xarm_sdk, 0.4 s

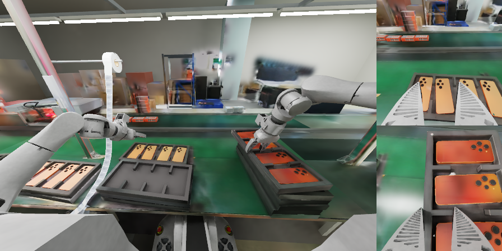R 292 -347 220, 34 2 -94, 6 -100 0, 70. L 397 365 256, 78 -4 -62, -5 -100 0, 88. Base. Camera -239 26 654, 89 1 -46, 0 -100 -1
right.set_servo_cartesian([291.9, -346.5, 220.3, -179.9, -19.6, 3.1])
right.set_gripper_position(494)
left.set_servo_cartesian([397.5, 365.3, 255.8, -179.8, -51.5, -2.9])
left.set_gripper_position(625)
base.move(0.0, 0.0, 0.0)

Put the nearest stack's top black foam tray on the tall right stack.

right.set_servo_cartesian([298.1, -399.9, 211.6, -179.9, -19.8, -2.1])
right.set_gripper_position(367)
left.set_servo_cartesian([397.5, 365.3, 256.0, -179.6, -51.5, -3.0])
left.set_gripper_position(628)
base.move(0.0, 0.1, 0.0)
